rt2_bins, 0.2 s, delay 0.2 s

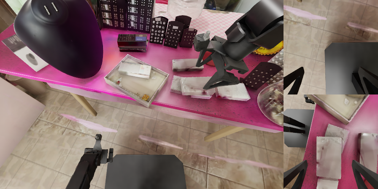R 454 -157 85, -1 34 -94, 100 3 0, 83. L 284 250 -398, 27 0 -96, -1 -100 0, 99. Base. Camera 217 26 381, 50 0 -87, 0 -100 0

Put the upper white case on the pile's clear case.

0 129 127 126 126 126 128 42 128 128 128 128 128 128 2 128 128 128
